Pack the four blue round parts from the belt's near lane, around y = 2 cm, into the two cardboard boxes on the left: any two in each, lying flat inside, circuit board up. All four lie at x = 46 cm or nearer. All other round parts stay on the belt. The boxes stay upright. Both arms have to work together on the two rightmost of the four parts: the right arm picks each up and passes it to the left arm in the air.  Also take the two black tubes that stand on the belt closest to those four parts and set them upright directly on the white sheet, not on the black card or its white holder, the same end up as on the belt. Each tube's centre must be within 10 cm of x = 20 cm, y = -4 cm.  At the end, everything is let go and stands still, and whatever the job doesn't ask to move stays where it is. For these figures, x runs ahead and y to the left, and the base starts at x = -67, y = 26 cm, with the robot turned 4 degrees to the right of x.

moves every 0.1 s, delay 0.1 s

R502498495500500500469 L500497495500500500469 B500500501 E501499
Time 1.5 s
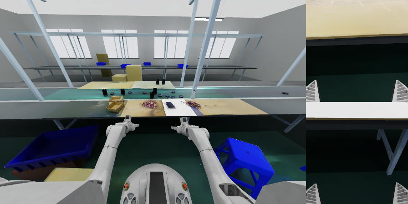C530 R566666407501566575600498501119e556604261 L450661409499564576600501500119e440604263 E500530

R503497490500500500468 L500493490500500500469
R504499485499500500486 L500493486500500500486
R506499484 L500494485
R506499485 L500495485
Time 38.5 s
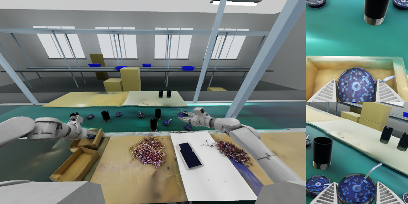C530 R563616395453540579579479558063e600593244 L383634357490581557598499518063e379541230 E500530

R483500499
R484500499501500499490
R484499499502500498490
R484498499
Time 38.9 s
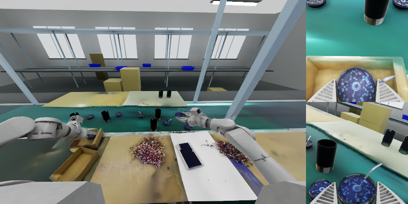C530 R557615395454539580578476557063e598594243 L383634357490581557598499518063e379541230 E500530

R484499499501499499490
R486499500501500498490
R486497501
R484497500502500499490
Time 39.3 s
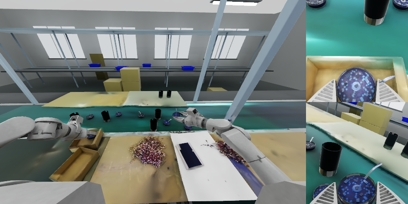C530 R552615395455539580578473557063e597595243 L383634357490581557598499518063e379541230 E500530

R484497501502499499490
R484497500502499498490
R484495501502500498490
R484496501502500499490
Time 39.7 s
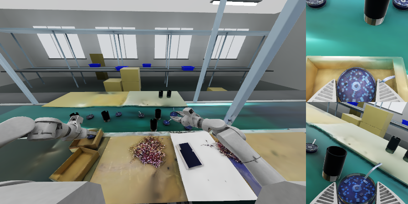C530 R546614395455538581577470556063e595596243 L383634357490581557598499518063e379541230 E500530

R484496501502500499490
R486497501502500498490
R486496501
R485496501502500499490
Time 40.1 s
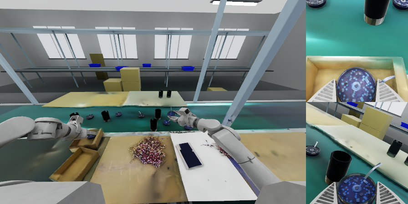C530 R540612395456537582576467555063e593597243 L383634357490581557598499518063e379541230 E500530

R484496501502499498490
R484496500502499498490
R487496501
R487497501502500499490
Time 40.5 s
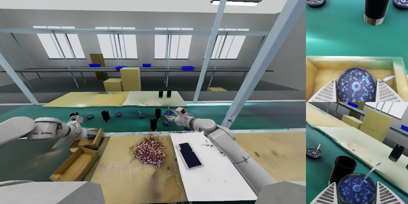C530 R534611395457536583575464555063e591598244 L383634357490581557598499518063e379541230 E500530

R488497501
R488497500
R490497501501500499490
R493498501
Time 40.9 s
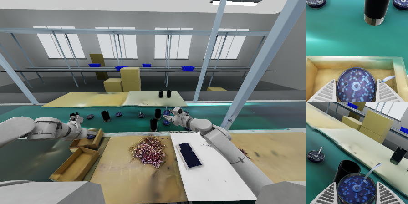C530 R530610395457535583575462554063e590598245 L383634357490581557598499518063e379541230 E500530

R493498500
R492498500501500499490
R492498500
R493498501
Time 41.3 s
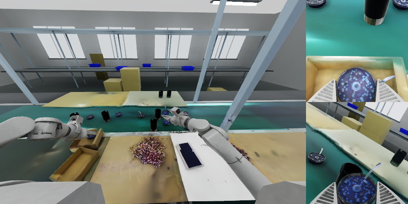C530 R528610395458534584575461554063e589599245 L383634357490581557598499518063e379541230 E500530

R494499501501500499490
R494499500
R494499500
R494498500
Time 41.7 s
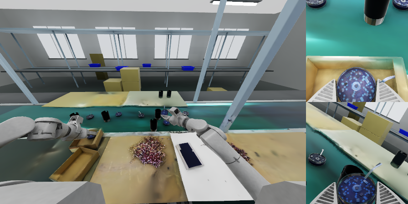C530 R526609396458534584574460553063e588599246 L383634357490581557598499518063e379541230 E500530

R494498500501500499490
R494499500
R494499500
R494499501
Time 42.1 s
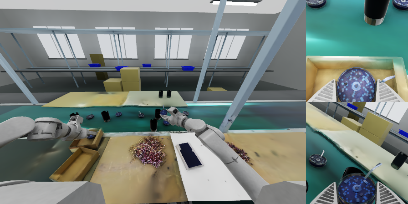C530 R524609396458533585574459553063e587599246 L383634357490581557598499518063e379541230 E500530

R494498501501499499490
R495499500
R496499500
R497499500
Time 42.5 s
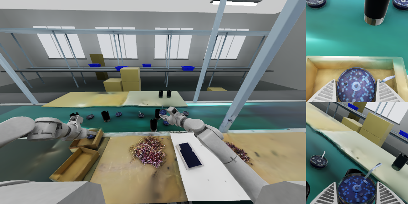C530 R522608396458533585574458553063e587599247 L383634357490581557598499518063e379541230 E500530

R498499500
hold
hold
hold
hold
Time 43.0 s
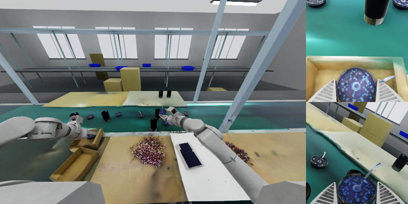C530 R522608396458533585573458553063e587599247 L383634357490581557598499518063e379541230 E500530

hold
L500500500500500500514
L500500500500500500511
L500500500500500500510
hold
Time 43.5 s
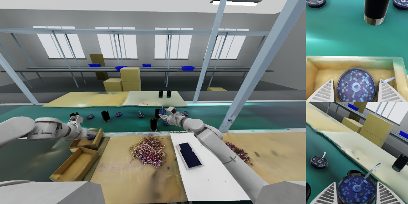C530 R522608396458533585573458553063e587599247 L383634357490581557598499518071e379541230 E500530

hold
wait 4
L500490500
L500480500
L501468495
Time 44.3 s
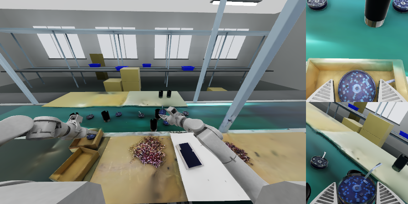C530 R522608396458533585573458553063e587599247 L383631357490581558598499518071e379541229 E500530

L502462489
L513467494503503501500
L525474501507506502500
L535475506511508502500
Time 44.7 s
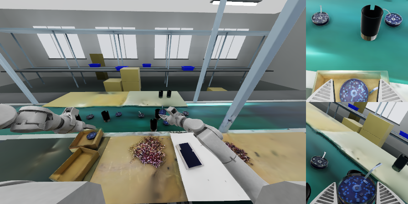C530 R522608396458533585573458553063e587599247 L385617357490579560599499517071e379539226 E500530

L541473510513509501500
L526484506508505500500
L508495500
hold
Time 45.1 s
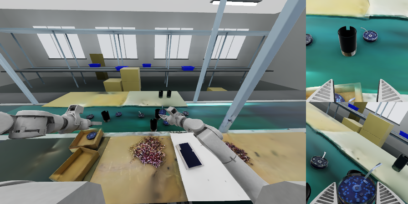C530 R522608396458533585573458553063e587599247 L398608360496570572600499507071e382545220 E500530

hold
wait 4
L501501501e500502501
L505503503500500499500e501505503
L512506507500501496500e501510507
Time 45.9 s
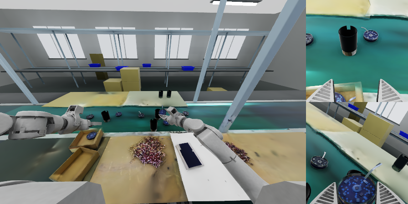C530 R522608396458533585573458553063e587599247 L398608360495570571600499507071e382546220 E500530

L518507511500501494500e502514511
L525508515501502493500e502518516
L533508520501503492500e503521520
L540507524501504491500e504523527
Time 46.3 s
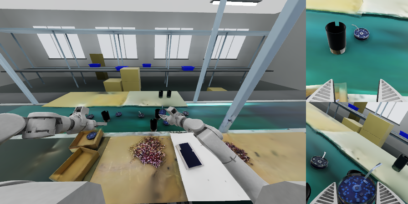C530 R522608396458533585573458553063e587599247 L407613363503570571600491505071e383551225 E500530

L547502528501505491500e505524532
L555499531501507491500e507523538
L562495534501509491500e508521543
L569490535502510491500e510518548
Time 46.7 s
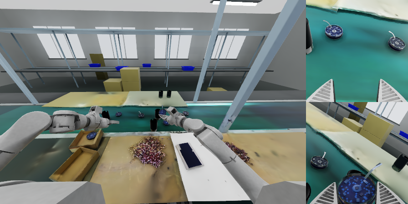C530 R522608396458533585573458553063e587599247 L428618373517570569598479497071e385560238 E500530

L574484534502511492500e511514551
L578479532502513494500e513508555
L578474531503514496500e514502558
L577471527503515498500e515495558
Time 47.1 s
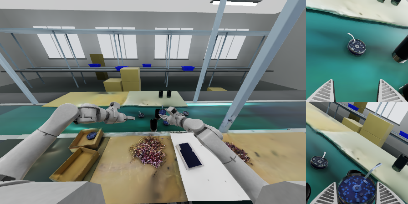C530 R522608396458533585573458553063e587599247 L459616384535567565593470480071e390565258 E500530

L575470522503516500500e516489558
L570469518504515502500e517482557
L564469514504515504500e517476553
L555471511504514506500e518471550
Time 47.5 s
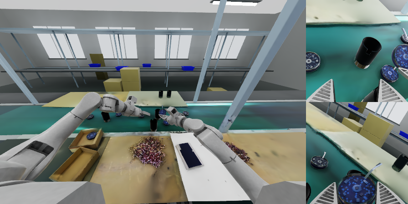C530 R522608396458533585573458553063e587599247 L489609389548567557587472460071e396561280 E500530

L546473510504513508500e518468546
L537476508504512508500e517466540
L530479507504510509500e516465534
L522483506504509510500e515465529
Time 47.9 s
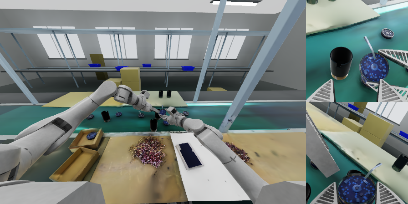C530 R522608396458533585573458553063e587599247 L507603391549571550581483444071e403550297 E500530

L514484506504507509500e513467523
L509486506504506508500e510471518
L505489505503504507500e509476514
L502491504502503505500e507482510
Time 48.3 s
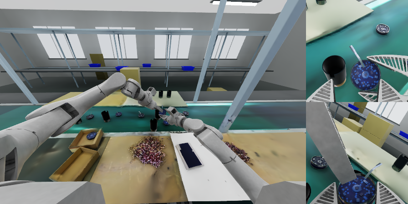C530 R522608396458533585573458553063e587599247 L512600393545574549577496436071e408539306 E500530

L501494503501502503500e504488506
L501498500e502494503
hold
hold
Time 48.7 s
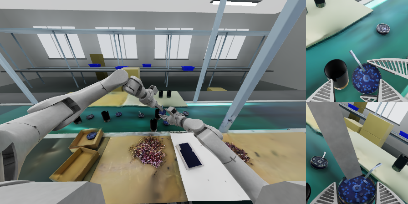C530 R522608396458533585573458553063e587599247 L513598394543575550576500435071e409535308 E500530

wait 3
L507508497499500500508
L514515496499500500508
L511511497500500500505
L509511501e504496504
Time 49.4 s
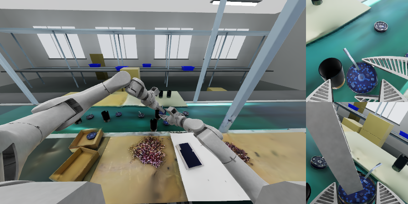C530 R522608396458533585573458553063e587599247 L516601392543576549575499434078e411536309 E500530

L510512503e505495505
L509505507
L505503505
L504504504
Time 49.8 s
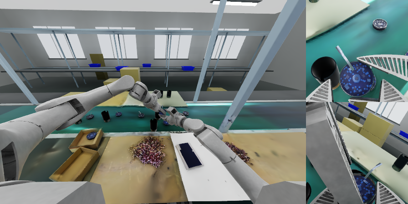C530 R522608396458533584573458553063e587599247 L519605393543576549575500434078e413535310 E500530

L504506505
L505507505
L504506504
L503505504e503496503
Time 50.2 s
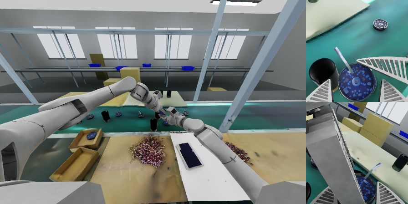C530 R522608396458533584573458553063e587599247 L520607394543576549575500434078e415536311 E500530

L503505504e503495502
L502500507
L502501506
L502501504
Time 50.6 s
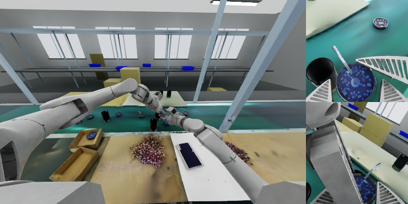C530 R522608396458533584573458553063e587599247 L521610395543576549575500434078e416535312 E500530

L501499503
L500499502
L500499502
L500499502
L500499502
hold
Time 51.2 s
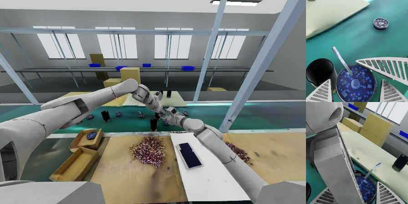C530 R522608396458533584573458553063e587599247 L522610396543576549575500434078e416535312 E500530

hold
hold
hold
L500500500500500500460
L500500500500500500460
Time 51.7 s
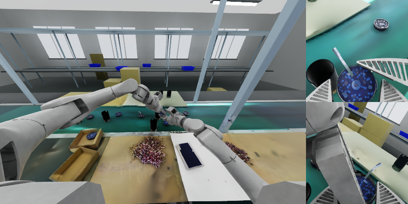C530 R522608396458533584573458553063e587599247 L522610396543576549575500434072e416535312 E500530

L500500500500500500460
L500500500500500500460
L500500500500500500460
hold
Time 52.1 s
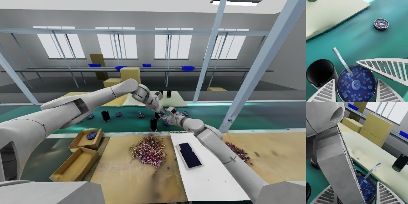C530 R522608396458533585573458553063e587599247 L522610396543576549575500434065e416535312 E500530

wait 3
R500500500500500500522
R500500500500500500522
R500500500500500500520
hold
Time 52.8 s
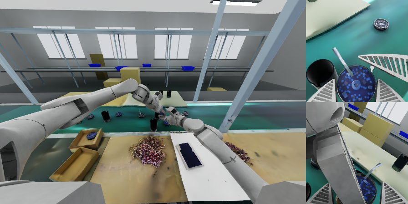C530 R522608396458533585573458553081e587599247 L522610396543576549575500434065e416535312 E500530

hold
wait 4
R502497496
R505494491
R507496488
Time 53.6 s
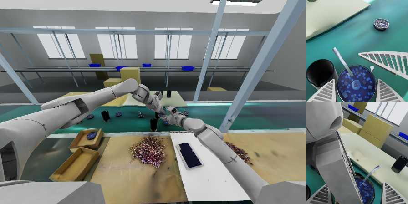C530 R522606395458532585573457553082e587599246 L522610396543576549575500434065e416535312 E500530

R506499486
R506499485
R505500487
R504501488 L500498501
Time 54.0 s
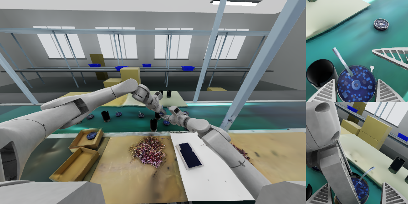C530 R524603391458532585573457552082e589598243 L522610396543576549575500434065e416535312 E500530

R505499487 L499497501
R506498486 L499495502
R506499485 L499494502
R506499485 L499494502
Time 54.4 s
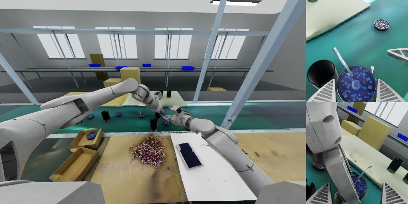C530 R526600387458532585574457552082e591598240 L521609396543576549575500434065e416535312 E500530

R505499485 L500494502
R505499486 L500493502
R505499486 L500493502
R503502489 L500495501
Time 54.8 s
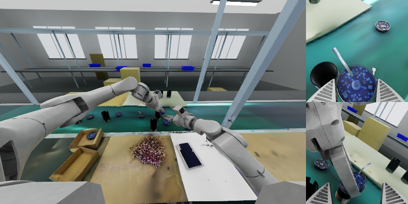C530 R529596382458532585574457552082e592597236 L521607397543576550575500434065e416534312 E500530

R503502493498501501500 L497492497
R505500496498502503500 L494489494501500498490e487495494
R505499498499502503500 L490488494503499498490
R505499498499502503500 L490488495503499498490
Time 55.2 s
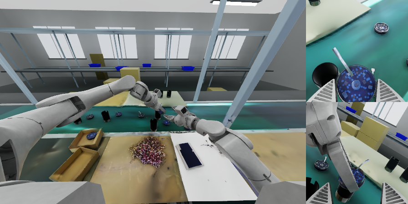C530 R530595380459531586575458551082e592597234 L520604396544574550575500434065e413533311 E500530

R505497497499501503500 L491489494502499498490
R505497497498501504500 L491490493502499498490
R502500497498501503500 L494494495
R502502498498501503500 L493495495501499498490
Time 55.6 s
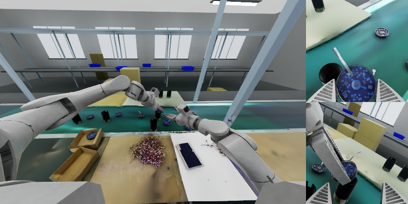C530 R532592380459530586578462550082e591598233 L516600394545572553576501435065e407532307 E500530

R503503498498502503500 L491492494502499497490
R504503498498503504500 L489493492502499497490
R503502497499503505500 L489493492502499498490
R504502498499502505500 L489493492502499498490
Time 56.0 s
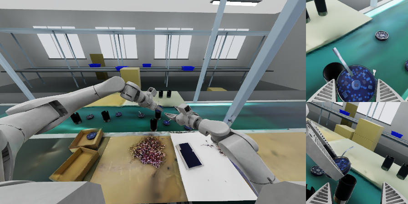C530 R533592380460529587581466548082e588598232 L513597392547568556576500436065e402533302 E500530

R503501498498502504500 L490493492502499497490
R503502498498502504500 L490494492502499497490
R506500498498503506500 L494497496
R508498497499504508500 L497499499
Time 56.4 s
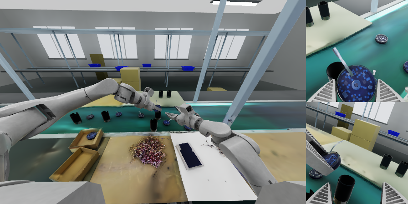C530 R535591380461527588584471546082e585599230 L509594389549565558577500436065e397533297 E500530

R508497497499504508500
R506498497498503507500
R506498498498503506500
R506500498498503505500
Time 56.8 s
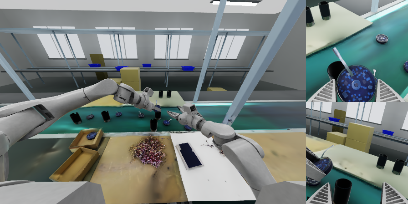C530 R538588380463524590589480542082e580600227 L509594388548565559577500436065e397533297 E500530

R506501497498503505500
R505501497498503505500
R505502497498502505500
R505502498499502504500
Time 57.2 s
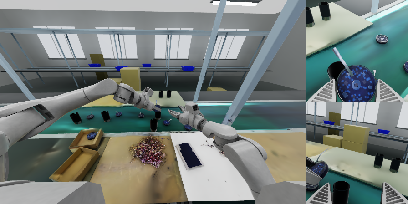C530 R540587379465522591592487538082e576601226 L509594389549565559577500437065e397533297 E500530

R502503498499501503500
R502501498499501503500
R504501498499502504500
R504501498499502504500
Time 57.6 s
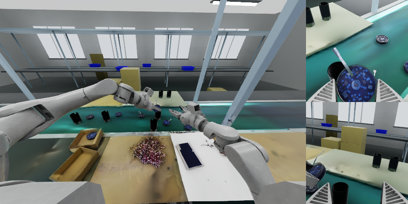C530 R542586379466521592593491536082e574601225 L509594389549565559577500437065e397533297 E500530

R503500498499502504500
R503499498499502504500
R504500498499502504500
R504501498498501504500
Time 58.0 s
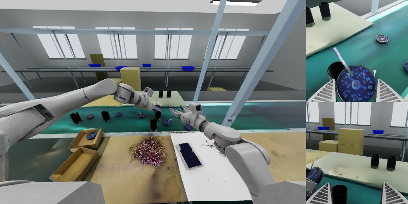C530 R543585379468520593594496533082e571601224 L509594389549565559577500437065e397533297 E500530

R504501498498501504500
R502502498
R500502499
R499503499
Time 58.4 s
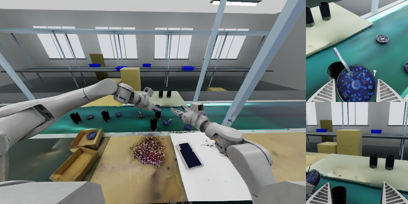C530 R545584379469519593595499532082e569601224 L509594389549565559577500437065e397533297 E500530

R499503498
R499503498
R499503499
R500503499
R500502499
hold
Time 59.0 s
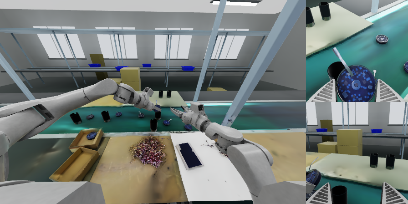C530 R545585379469520593595500532082e569601224 L509594389549565559577500437065e397533297 E500530

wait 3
R522530503494506499500e501499497
R572592501481517497500e504498494
R611639486471525495500e508497491
R571592484481516496500e506498494
R543557482487509497500e504499496
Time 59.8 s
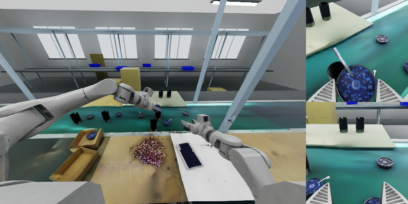C530 R573619377491544589600501510082e571600221 L509594389549565559577500437065e397533297 E500530

R523528490494505499500e502500499
R511512496497503499500
hold
R499498501
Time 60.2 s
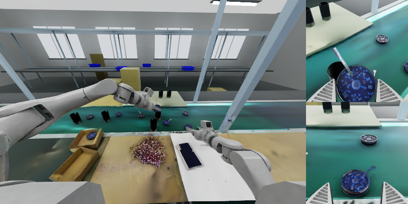C530 R581631373498552586600500503082e571600220 L509594389549565559577500437065e397533297 E500530

R498498502
R499498502
R500498502
R500498501
